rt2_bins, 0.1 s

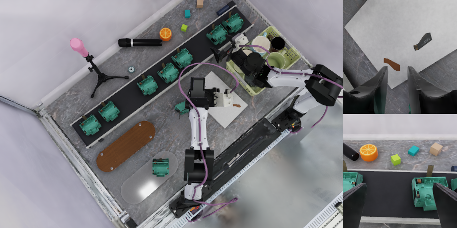R 439 -202 196, 100 1 -4, 1 -100 1, 82. L 300 -36 97, -9 -63 -77, -80 51 -32, 22. Camera 138 300 1402, 15 -12 -98, -62 -78 0

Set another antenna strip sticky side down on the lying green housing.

0 128 128 128 128 128 128 5 129 126 125 134 129 115 188
